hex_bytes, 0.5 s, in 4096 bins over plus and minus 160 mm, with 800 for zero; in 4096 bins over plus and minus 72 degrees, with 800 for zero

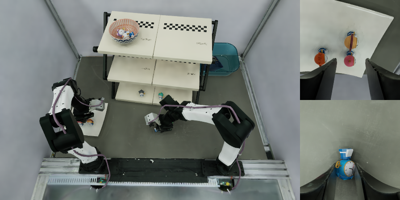R 27 935 345, -60 78 -16, -26 -1 97, 29. L -367 859 389, 23 97 -5, 11 -8 -99, 52. Camera 958, -3 87 49, 100 3 0

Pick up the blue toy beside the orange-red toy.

80C8067F77F680080346080580180280080080061C
